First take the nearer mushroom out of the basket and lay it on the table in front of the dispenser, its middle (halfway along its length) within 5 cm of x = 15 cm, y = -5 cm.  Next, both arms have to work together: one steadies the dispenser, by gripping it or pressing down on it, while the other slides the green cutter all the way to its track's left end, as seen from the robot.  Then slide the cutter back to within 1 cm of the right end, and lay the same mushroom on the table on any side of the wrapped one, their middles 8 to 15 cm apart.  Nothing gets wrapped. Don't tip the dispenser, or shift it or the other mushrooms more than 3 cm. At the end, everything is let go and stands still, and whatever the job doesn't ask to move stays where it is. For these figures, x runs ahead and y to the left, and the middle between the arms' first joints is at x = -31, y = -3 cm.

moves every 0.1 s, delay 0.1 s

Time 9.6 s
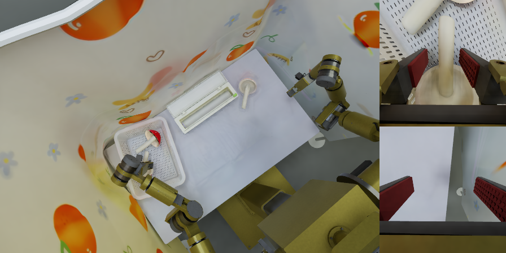C582 R634809343504600499579498561084e668778315 L444824254508597521599495484047e503752205

L500502500
hold
hold
hold
hold
L500500500500501500460
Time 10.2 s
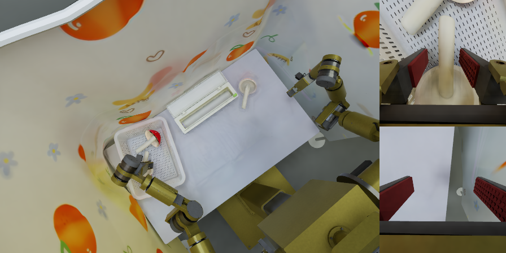C582 R634809343504600499579498561084e668778315 L445824254508597521599495484047e503752205

L500500500500501500460
L500501500500500500464
L500500500500500500480
L500500500500500500480
L500500500500500500480
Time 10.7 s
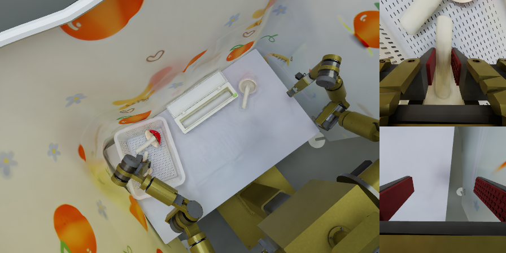C582 R634809343504600499579498561084e668778315 L445824254508597521598495483021e503751205

L500479500
L500459500
L499450501
L499450501
L498451502
L498451501
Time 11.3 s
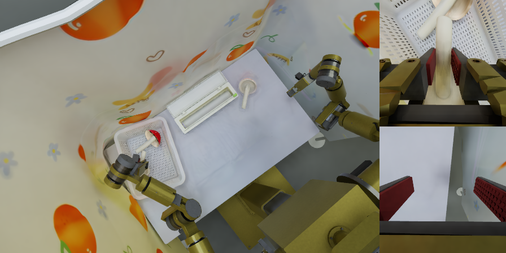C582 R634809343504600499579498561084e668778315 L445801254509597521598495483021e501741208

L499450501
L499450501
L499470501
L499491501
hold
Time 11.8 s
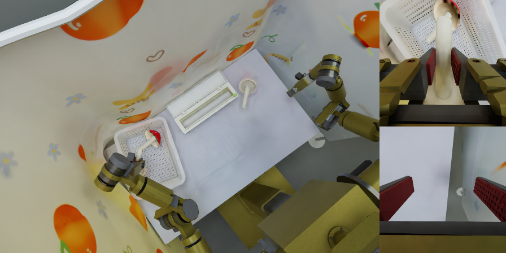C582 R634809343504600499579498561084e668778315 L445783255508597521598495483021e498730210

hold
L500501501e500500500
L502502505e501499501
L505504511499501500490e502496501
L508506518498503500490e502493502
L512507523498503500490e502490502
L516508527498503500490e504489503
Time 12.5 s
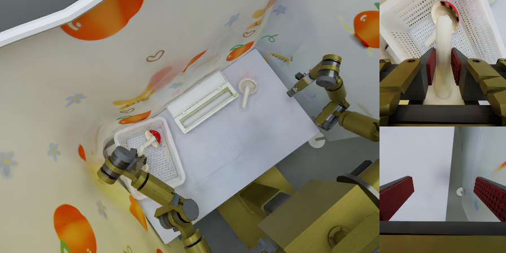C582 R634809343504600499579498561084e668778315 L447786261509598519598495481021e499727210

L521510531498505500490e504487503
L527511534498506500490e504486503
L533511536499506500490e505486503
L539512536499507500490e507485503
L546512536499508501490e507484503
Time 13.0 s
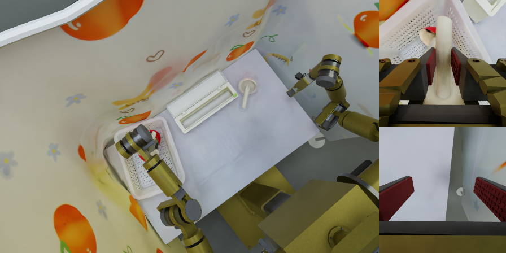C582 R634809343504600499579498561084e668778315 L462792279510598515596494472021e501720211

L552511534500508501490e508484503
L558511532500509501490e507484502
L565510530501510500490e505481501
L567509524501510499490e506479502
L569510518501510499490e504474500
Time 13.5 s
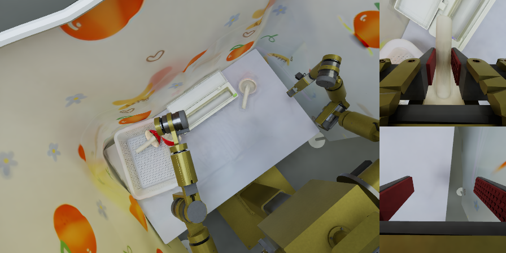C582 R634809343504600499579498561084e668778315 L494798296511598514590496457021e505713212

L566509509501510500490e506473500
L560508504501509501490e503479498
L563507500501510499490e505485499
L559506496501508499490e505486499
L553505492501507499490e503487498
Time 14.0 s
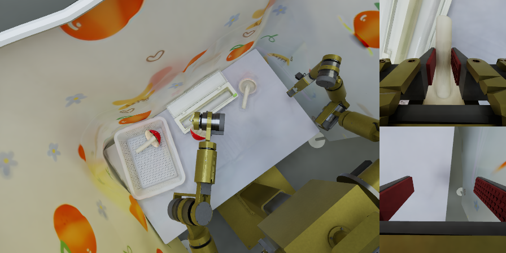C582 R634809343504600499579498561084e668778315 L523802299514598514583496444021e508705213

L545504491501507499490e502489498
L536504491501506499490e502492499
L526503493501504499490e502494499
L515501495e501496500
L505500498e501499500
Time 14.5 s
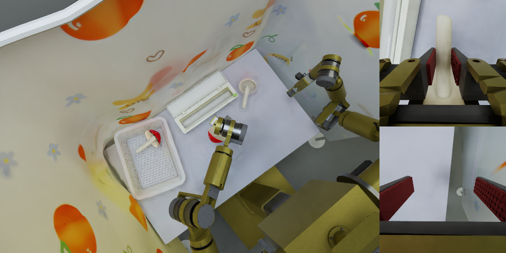C582 R634809343504600499579498561084e668778315 L543804295517597515577496437021e510701212

hold
hold
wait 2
L500506500
L500512500
L500514499
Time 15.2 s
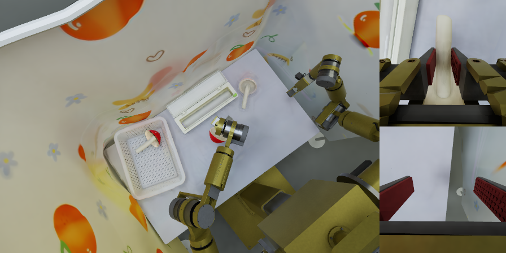C582 R634809343504600499579498561084e668778315 L544805295518597515577496437021e510701212

L501514499
L500514500
L500513500
L500513499e497514501
L500512499e497514501
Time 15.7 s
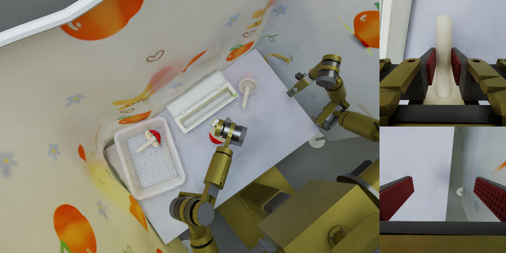C582 R634809343504600499579498561084e668778315 L544813295517597515577496436021e509705213

L502511499
L501509500
L501509500
L500508500
L500507500
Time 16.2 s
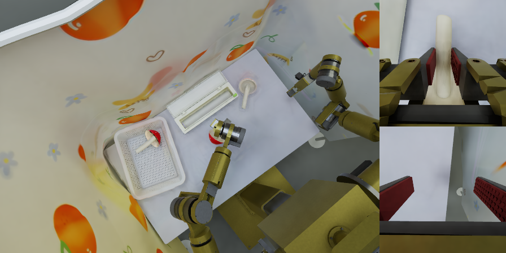C582 R634809343504600499579498561084e668778315 L544818295518597514577495436021e509710213

L500506500
L500506500e498510500
L500506500e497511500
L502505499
L500504499
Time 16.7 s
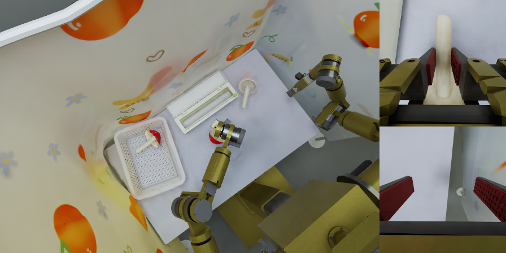C582 R634809343504600499579498561084e668778315 L544821295517597515577496436021e508713214

L500504500
L500503500
L500503500
L500503500
L500503500
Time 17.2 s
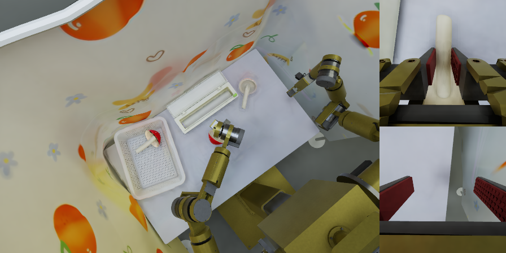C582 R634809343504600499579498561084e668778315 L544822295518597514577496436021e508714214

L500503500
L501503500e498508500
L501503500e498509500
L501503499
L500502499
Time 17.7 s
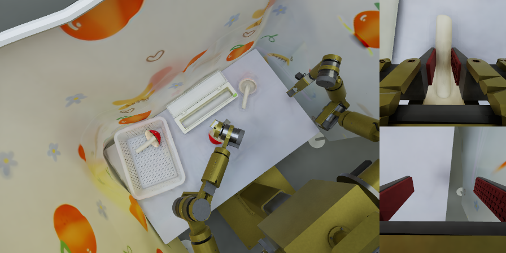C582 R634809343504600499579498561084e668778315 L544824295517597515577496436021e508716213

L500502500
L500503500
L500503500
L500502500
hold
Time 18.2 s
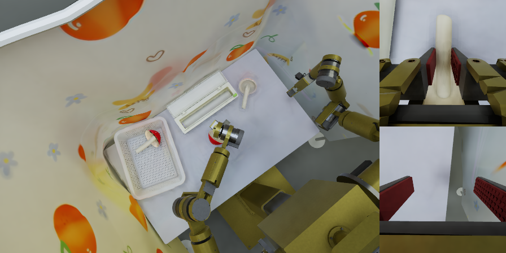C582 R634809343504600499579498561084e668778315 L544825295518597514577495436021e508717213

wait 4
L500501500500500500529
L500501500500500500529
L500500500500500500527
L500499500500500500509
hold
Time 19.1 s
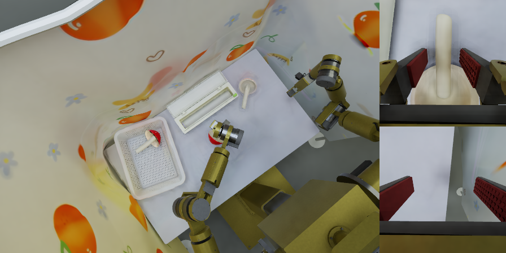C582 R634809343504600499579498561084e668778315 L544825295518597514577495436048e508716213

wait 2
L500484500
L500468500
L500461501
L500461501
L500461501
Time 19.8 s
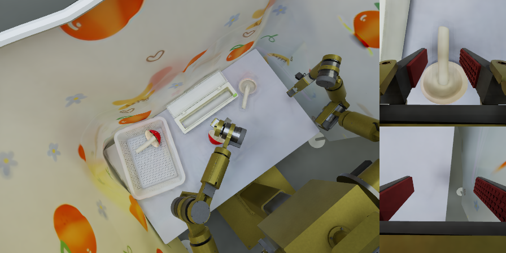C582 R634809343504600499579498561084e668778315 L544811295517597515577496436048e507710213

L500461501
L500477501
L500493501
hold
hold
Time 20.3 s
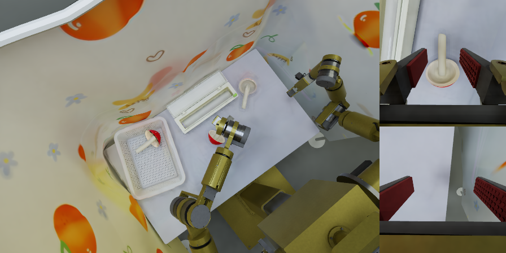C582 R634809343504600499579498561084e668778315 L544801295517597515577496436048e507704212

L499500500e501500500
L497501501499496500500e500500500
L492502502499490499500e499499500
L488502503499487498500e496497498
L484502503498483498500e496498498
L481503504497479497500e496498498
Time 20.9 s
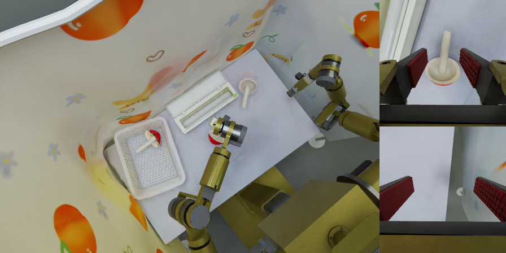C582 R634809343504600499579498561084e668778315 L540802296517597515586493449048e506703211

L478503506498477497500e495497498
L474503506498474497500e494495497
L472503506498472496500e493495497
L469503506498470495500e493496497
L467503506498469495500e493496497
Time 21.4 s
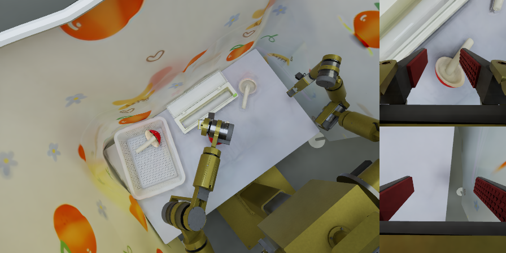C582 R634809343504600499579498561084e668778315 L528803299516597520599485496048e503701210

L465502506498468495500e493496497
L464501506498467495500e493496496
L463501506499467494500e493496496
L464501505499468494500e492495496
L463499504499469494500e493496496
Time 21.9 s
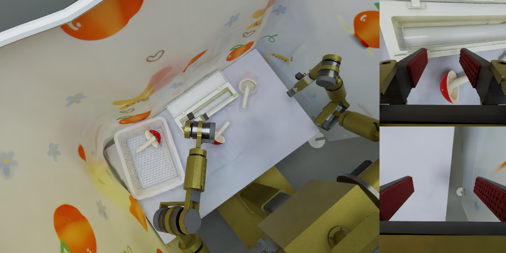C582 R634809343504600499579498561084e668778315 L508805302512596525576475559048e498698207

L465499504500471494500e492496496
L465499503501473495500e492495495
L469499502501475495500e493496496
L472498501500478495500e495498497
L475498502500481496500e496499498
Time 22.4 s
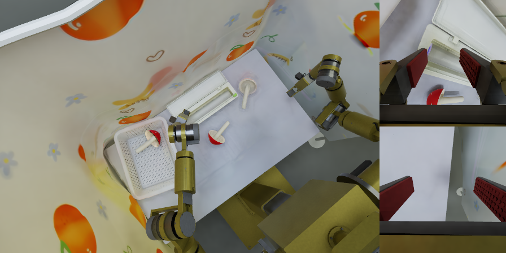C582 R634809343504600499579498561084e668778315 L493804304508595531539468586048e495697206

L480499501501485497500e497498498
L486499500501489497500e497497498
L491499500500494498500e498499499
L497500500e499501500
hold
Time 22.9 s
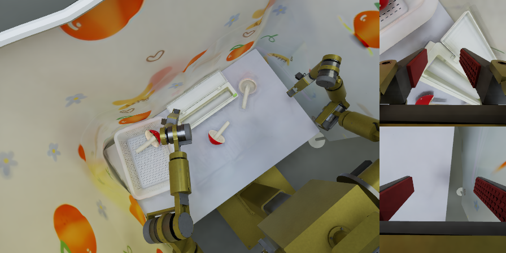C582 R634809343504600499579498561084e668778315 L485803304506594534519466592048e494696205

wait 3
R498500500e499499500
R494500501500503501500e497498501
R488500501499507502500e494497501
R481500502499510502500e491496501
R475500502499513502500e489494501
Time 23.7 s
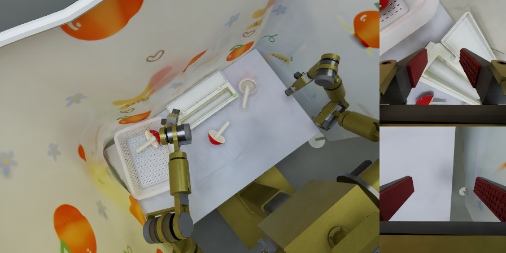C582 R631809343502600498584499554084e667777316 L485803304506594534519466592048e494696205

R471501501498515503500e487493501
R467500501497517504500e485493501
R463500501497520504500e484491501
R461499501497521503500e482490501
R459498500496522503500e481488501
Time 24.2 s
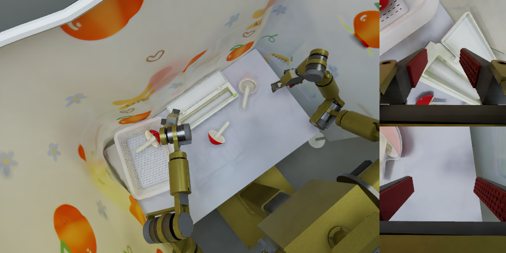C582 R614809344495600494597507523084e660774316 L485803304506594534519466592048e494696205

R456498499495523503500e481487501
R455498498495524503500e480487500
R456497497494524502500e480486499
R456496496494524502500e480485499
R457495495494524502500e481485499
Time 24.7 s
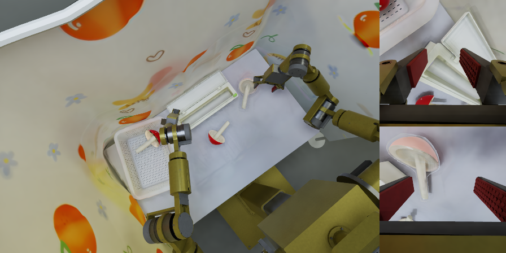C582 R591808343486598489597511477084e650767316 L485803304506594534519466592048e494696205

R459495494494523501500e482485499
R461496494494522501500e483485498
R463495494494521501500e484486498
R467495493494519500500e485486498
R470496493494517500500e487487498
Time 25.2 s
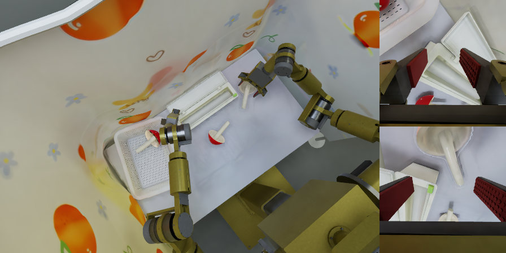C582 R570806340478597485577508437084e641760315 L485803304506594534519466592048e494696205

R474496494495515500500e489489498
R479497495496513500500e490490498
R483497496497510500500e492492498
R488498497497507500500e494494499
R493499498498504500500e496496499
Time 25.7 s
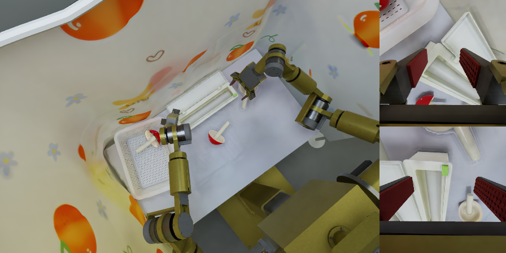C582 R559804338475595483560502420084e636755314 L485803304506594534519466592048e494696205

R497500499e499498500
R499500499
hold
hold
hold
R502502500500501500460 L502502499500500500460
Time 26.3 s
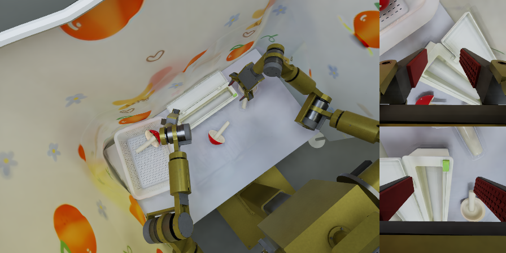C582 R557804337474595483558501419084e635754314 L485803304506594534519466592048e493696205

R504505501500500500460 L504505498500501500460
R504507500500500500460 L504507498500501500463
R503508500500500500469e510503507 L502508499500500500483e492507497
R502508500500500500489e511502509 L501508499e491508497
R503505502 L503506499
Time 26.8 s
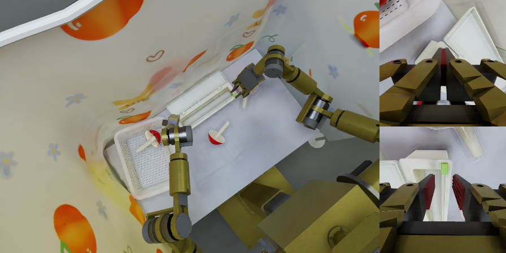C582 R558807337474595482558501418026e637756315 L486806303506594533519466592000e492697204

R501504500 L501505500
R500505500 L500506500
R501506500 L500507499
R501505500e507499507 L501506500
R500504500e507498508 L501505500
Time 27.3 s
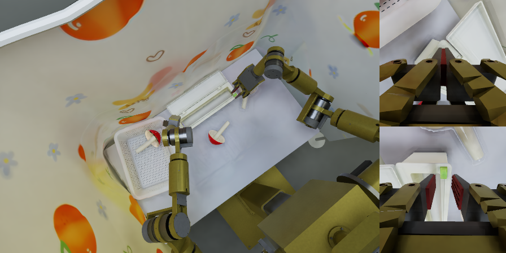C582 R558809337474595483558501418025e639757316 L487809303507594534519466592000e491699204

R502504502 L500504500
R501504500 L500504500
R500503500 L500503500
L500502500
Re504496506 L500503500
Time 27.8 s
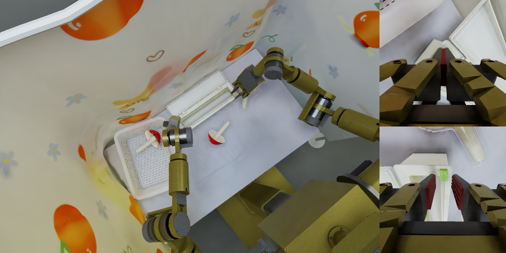C582 R559811337474595483558501418025e642757318 L487811303507594533519466592000e491701204

Re504496506 L500503500e496504498
L500503500e496504498
L501503500
L500502499
L499502500
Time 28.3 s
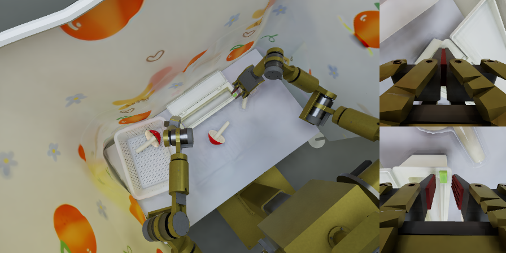C582 R559812337474595483557501418025e642757319 L487813303507594533519466592000e490702204

L499502500
L500502500
Re504496506 L500503500
L500500500
R500500500 L500500500
